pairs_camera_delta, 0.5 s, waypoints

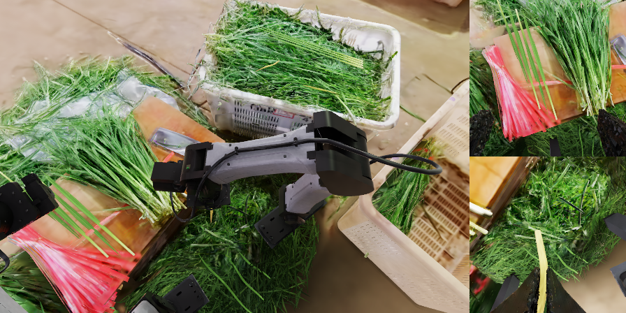R -60 119 703, 3 40 92, 100 -5 -1, 8. L -374 91 464, -26 0 97, 81 -54 22, 94. Camera 1066, -1 -42 -91

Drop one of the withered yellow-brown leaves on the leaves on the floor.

R: position x=-11 y=+66 z=+14 rotation rx=-1.3 ry=-0.7 rz=+0.8 grip=-1
